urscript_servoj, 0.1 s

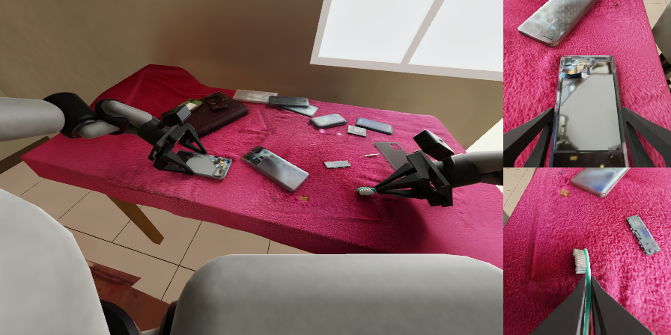R joints -88 103 -102 -115 45 -18 -62, 302 -232 19, 13 78 -61, 99 -15 1, 5. L joints -78 76 -85 -96 47 -23 -75, 390 195 18, -18 -75 -64, -97 24 0, 72. Torso joints 339. Base. Camera 64 58 329, 70 -1 -72, 0 -100 1
servoj([-1.5386, 1.7997, -1.7834, -2.0023, 0.7896, -0.3187, -1.0830]) # right
rq_move(239) # right
servoj([-1.3622, 1.3308, -1.4910, -1.6762, 0.8181, -0.3972, -1.3121]) # left
rq_move(50) # left
set_torso([0.339])
set_base([0.000, 0.000, 0.0000])

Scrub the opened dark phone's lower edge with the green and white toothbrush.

rq_move(126) # right
servoj([-1.3622, 1.3308, -1.4910, -1.6762, 0.8176, -0.3973, -1.3112]) # left
rq_move(0) # left
set_base([0.000, 0.000, -0.0002])
